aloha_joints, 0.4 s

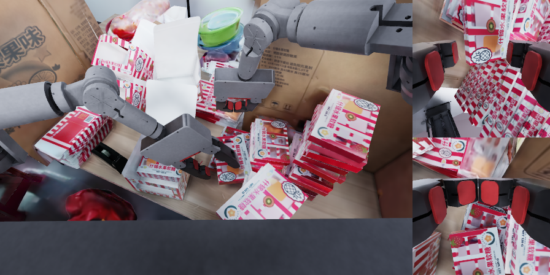R joints 0 105 142 28 -74 56 50, 721 -115 182, 40 -3 -92, -8 -100 -1, 1. L joints 9 76 0 -84 88 -52 109, 455 -44 160, 6 -58 -81, 3 -81 58, 106. Torso joints 582. Base. Head 0 54. Camera 137 0 801, 58 1 -82, -1 -100 -1
[0.162, 1.318, 0.004, -1.459, 1.530, -0.916, 1.906, 1.00, -0.006, 1.830, 2.476, 0.496, -1.295, 0.973, 0.879, 0.01, 0.582, 0.000, 0.000, 0.000, 0.000, 0.949]

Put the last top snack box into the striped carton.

[0.169, 1.321, 0.005, -1.460, 1.531, -0.904, 1.909, 1.00, -0.006, 1.830, 2.476, 0.496, -1.295, 0.973, 0.879, 0.00, 0.582, 0.000, 0.000, 0.000, 0.000, 0.947]
